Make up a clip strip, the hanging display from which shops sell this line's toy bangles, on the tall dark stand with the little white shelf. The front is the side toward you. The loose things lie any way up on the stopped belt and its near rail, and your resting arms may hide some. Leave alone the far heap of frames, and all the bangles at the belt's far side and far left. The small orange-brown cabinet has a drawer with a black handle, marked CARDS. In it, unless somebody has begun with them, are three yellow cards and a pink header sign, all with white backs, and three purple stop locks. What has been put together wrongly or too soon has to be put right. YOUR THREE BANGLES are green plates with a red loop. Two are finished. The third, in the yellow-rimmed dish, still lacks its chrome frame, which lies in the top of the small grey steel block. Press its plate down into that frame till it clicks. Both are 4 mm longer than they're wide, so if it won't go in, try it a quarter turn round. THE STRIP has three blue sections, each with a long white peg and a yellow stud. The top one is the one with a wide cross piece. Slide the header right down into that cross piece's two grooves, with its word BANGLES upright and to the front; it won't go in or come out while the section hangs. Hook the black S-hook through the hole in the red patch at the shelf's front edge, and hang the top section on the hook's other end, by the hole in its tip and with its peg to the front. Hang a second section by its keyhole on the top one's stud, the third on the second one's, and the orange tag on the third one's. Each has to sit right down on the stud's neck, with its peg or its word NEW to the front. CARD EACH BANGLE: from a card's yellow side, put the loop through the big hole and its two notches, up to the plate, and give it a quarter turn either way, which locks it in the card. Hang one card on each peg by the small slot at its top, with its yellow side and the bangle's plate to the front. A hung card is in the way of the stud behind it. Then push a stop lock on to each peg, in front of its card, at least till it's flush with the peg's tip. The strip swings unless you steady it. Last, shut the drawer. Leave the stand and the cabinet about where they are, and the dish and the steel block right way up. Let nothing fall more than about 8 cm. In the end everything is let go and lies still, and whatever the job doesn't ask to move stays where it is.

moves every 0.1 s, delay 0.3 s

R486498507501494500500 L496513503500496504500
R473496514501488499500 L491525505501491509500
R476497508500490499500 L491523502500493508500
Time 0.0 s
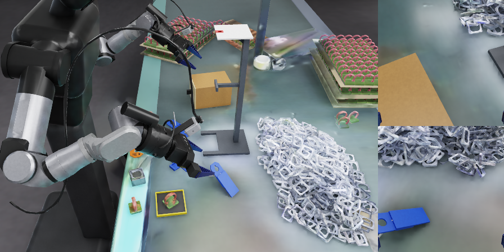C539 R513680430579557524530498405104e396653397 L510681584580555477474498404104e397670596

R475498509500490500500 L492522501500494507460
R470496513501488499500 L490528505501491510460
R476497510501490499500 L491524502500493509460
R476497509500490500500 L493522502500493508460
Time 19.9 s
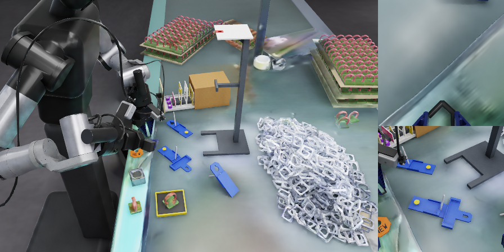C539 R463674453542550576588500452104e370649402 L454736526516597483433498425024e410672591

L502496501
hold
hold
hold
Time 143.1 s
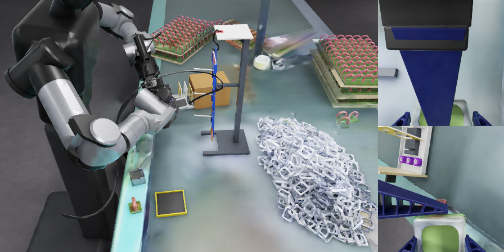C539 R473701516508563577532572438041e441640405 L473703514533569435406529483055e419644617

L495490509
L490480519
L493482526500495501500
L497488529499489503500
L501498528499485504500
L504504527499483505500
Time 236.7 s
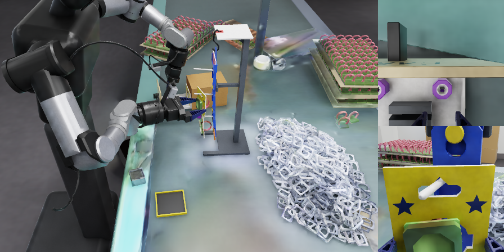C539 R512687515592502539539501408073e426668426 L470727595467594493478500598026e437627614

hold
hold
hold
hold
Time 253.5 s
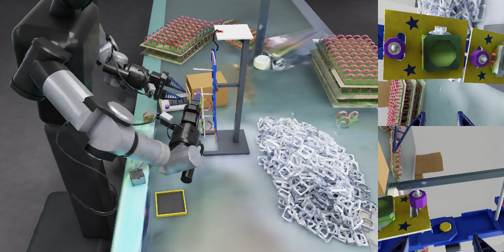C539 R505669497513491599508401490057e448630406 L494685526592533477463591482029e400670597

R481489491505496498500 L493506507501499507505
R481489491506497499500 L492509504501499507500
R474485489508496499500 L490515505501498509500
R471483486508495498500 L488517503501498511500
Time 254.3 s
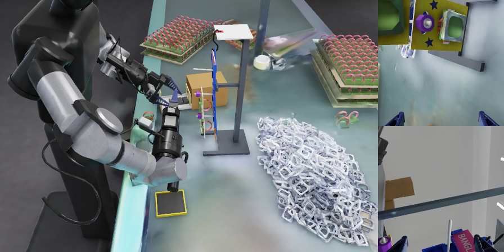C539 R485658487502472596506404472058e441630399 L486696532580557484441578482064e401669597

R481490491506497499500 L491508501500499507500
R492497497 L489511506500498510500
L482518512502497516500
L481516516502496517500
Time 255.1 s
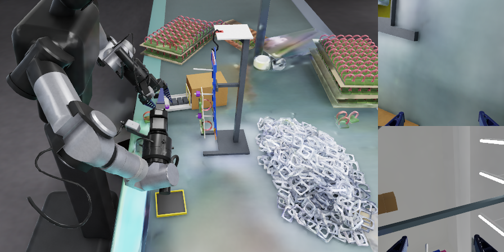C539 R475652481495462592506407462058e439629397 L471709540552585491416550479064e403671595

L487507510501498510500
L479513514501497515500
L488509510501498510500e512491511
L492509510501498509500e515488514
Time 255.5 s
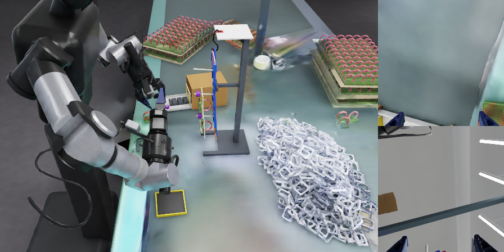C539 R475652482495462592506408462058e439629397 L463713546534594495408532476064e405670596

L489512510502499511500
L490512511502497510500
L495507506501498505500
L496506506501499505500e512488511
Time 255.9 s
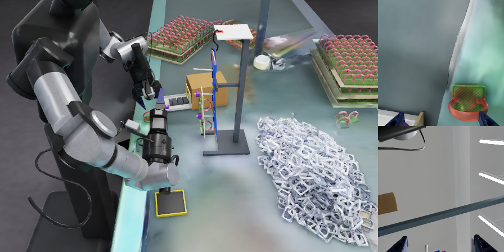C539 R475652482495462592506408462058e439629397 L456718550517598497405516473064e409667599

L495506506501499506500e515485514
L497506507501500505500
L496506503500500504500
L497504503500499503500
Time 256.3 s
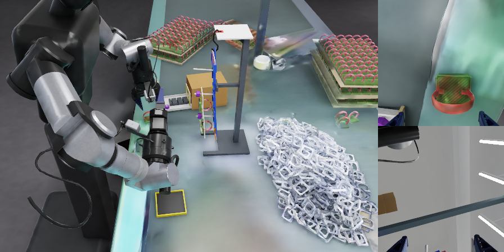C539 R475652482495462592506408462058e439629397 L454721553508600498405508471064e412664602

L496504503500499504500e513486510
L496504503501499504500e517482513
L498504504502500503500
L498504501
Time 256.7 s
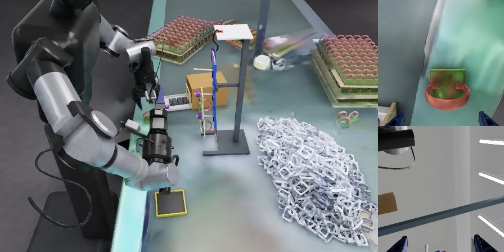C539 R475652482495462592506408462058e439629397 L452723554502600498405501469064e414662604

L499502501e506492505
Le506492505
hold
hold
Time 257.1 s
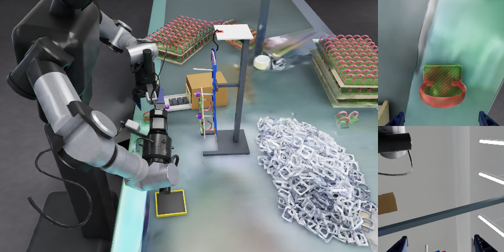C539 R475652482495462592506408462058e439629397 L451724555499600499405499469064e418658607

hold
L500508499
L500515499499500501500
L498516500e502494504
L499511501e505491506
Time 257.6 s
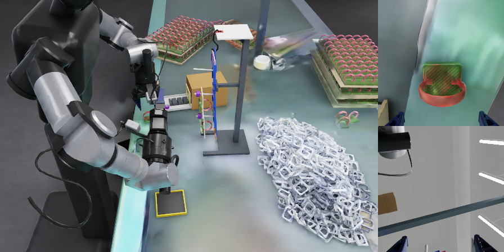C539 R475652482495462592506408462058e439629397 L451725555500600499405500469064e419656608

L500508502
L500508501
L500507500
L499504500e503494503
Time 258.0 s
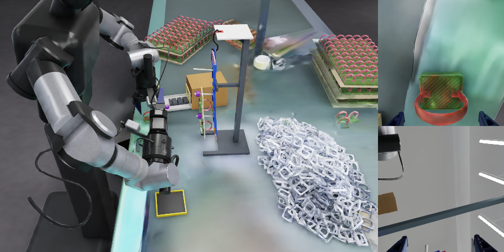C539 R475652482495462592506408462058e439629397 L451730555499600499405498469064e420655609

L500504500e505493504
L501505502
L500506501
L500506501
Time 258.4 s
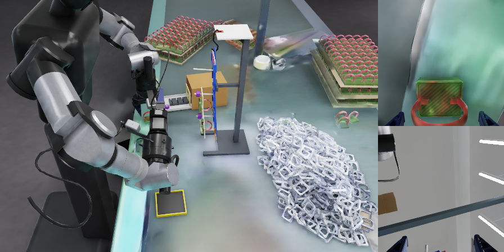C539 R475652482495462592506408462058e439629397 L451732555499600498405498469064e420655609

L499504500499500500470
L499501500499500500470
L500500502500500500482
L501500501500500500487
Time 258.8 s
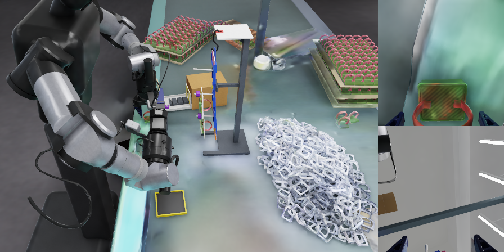C539 R475652482495462592506408462058e439629397 L451734555499600498405498469053e421654609

L501500501500500500487
L501500501500500500487
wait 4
R500495512 L500486500
R499490523 L500472500
R499491516 L505467491496500498490
R500496504 L507468484492501498490
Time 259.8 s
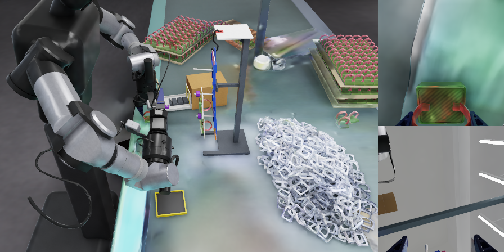C539 R475652483495462593506407463058e439629397 L450732556498600498405497469049e421653610

L507472484491502498490e508483509
L509473483490502497490e507482509
L509472481490502498490
L509471479489502498490
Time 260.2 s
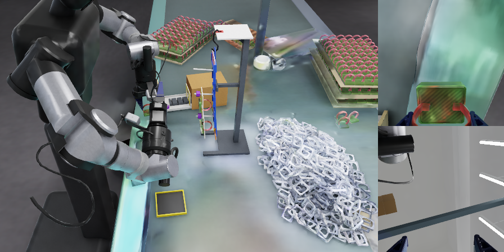C539 R475650488495462592506408462058e439628398 L453719551500599488405496471049e423649612

L506482488493501498490
L506482489493501498490
L506476482490502499490
L510471480489502498490
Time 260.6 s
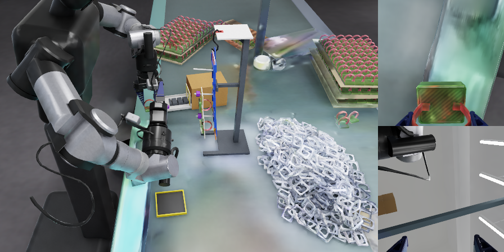C539 R475650488495462592506408462058e439628398 L456709544502597475404496473049e424644615

L506483488494501498490
L506483489494501498490
L506476482490501499490
L510471480489501498490
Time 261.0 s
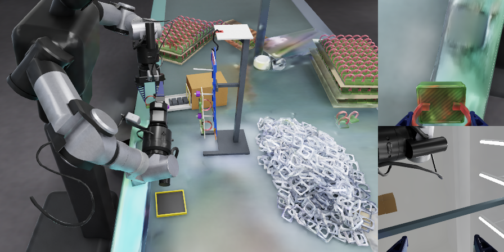C539 R475650488495462592506408462058e439628398 L459700537503593463403494476049e425641616

L506483489494501498490
L506483488493501498490
L506475482490502498490
L510471480489502498490
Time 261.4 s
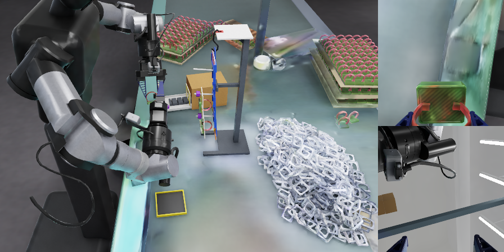C539 R475650488495462592506408462058e439628398 L461691531505587452403493479049e425640616

L506483488493501499490
L506483488493500499490
L506476482490502499490
L509471478488502498490
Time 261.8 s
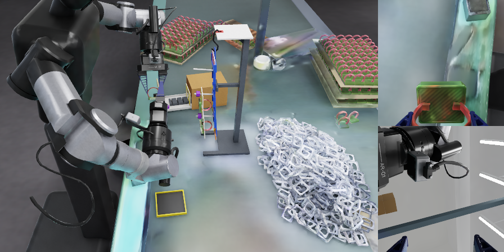C539 R475650488495462592506408462058e439628398 L464681524505580441402493482049e427640615

L506483487493501499490
L505483488493501499490
L506475482490501499490
L509470479488501498490
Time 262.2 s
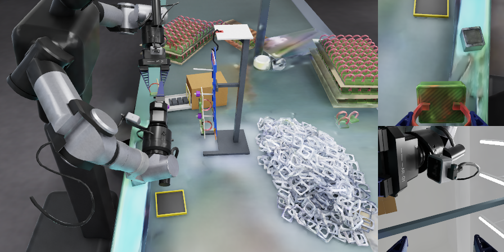C539 R475650488495462592506408462058e439628398 L467672518505572431401493485049e428642614

L505482488493501498490e505509491
L505483488493501499490e506509490
L507476482490502499490
L508473481490502498490
